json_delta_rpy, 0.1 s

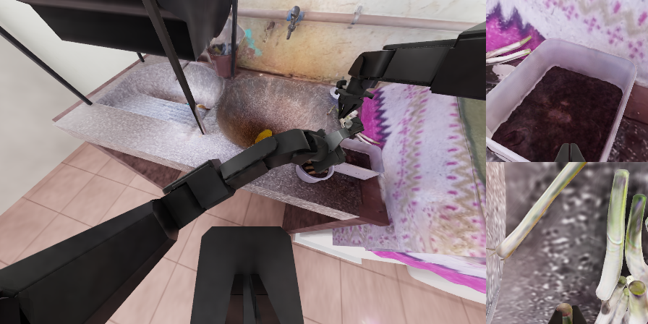R 640 -363 26, -26 -1 -97, 0 -100 1, 5. L 429 -256 72, 9 -92 -37, -100 -10 0, 1. Base. Camera 217 26 398, 50 0 -87, 0 -100 0

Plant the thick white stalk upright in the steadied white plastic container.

{"right": {"position": {"x": 0.0, "y": 0.9, "z": 3.2}, "rotation": {"roll": 0.1, "pitch": 0.1, "yaw": 0.2}, "grip": 0.02}, "left": {"position": {"x": -0.5, "y": -2.9, "z": 0.3}, "rotation": {"roll": -0.6, "pitch": 0.4, "yaw": 0.2}}}
